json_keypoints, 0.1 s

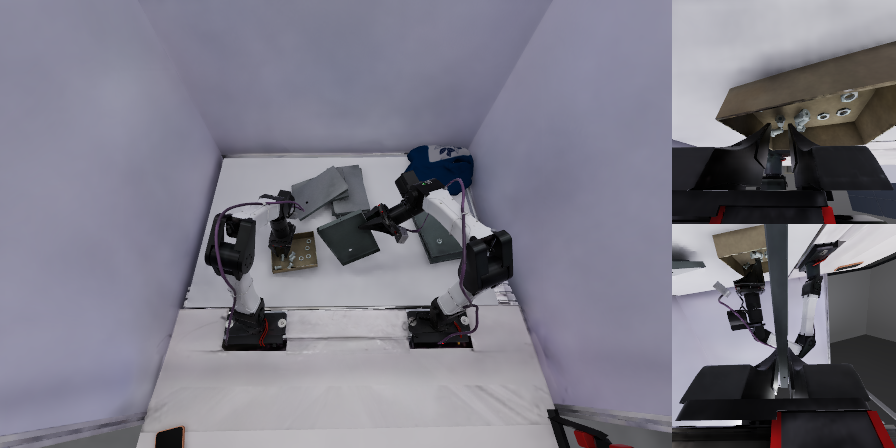R 243 -46 245, -23 83 -51, -97 -18 16, 11. L 250 236 30, -9 2 -100, -13 -99 0, 29. Camera -167 40 969, 50 -1 -87, -1 -100 0
{"right": {"points": [271.2, -145.6, 306.0, 258.3, -43.7, 242.1, 227.8, -49.2, 247.1]}, "left": {"points": [260.9, 234.0, 150.0, 247.0, 211.8, 30.4, 253.4, 260.2, 30.6]}}

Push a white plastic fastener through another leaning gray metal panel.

{"right": {"points": [271.2, -145.7, 305.9, 252.7, -44.7, 243.0, 233.3, -48.2, 246.2]}, "left": {"points": [263.1, 233.0, 139.5, 250.8, 209.5, 19.8, 257.3, 258.8, 19.8]}}
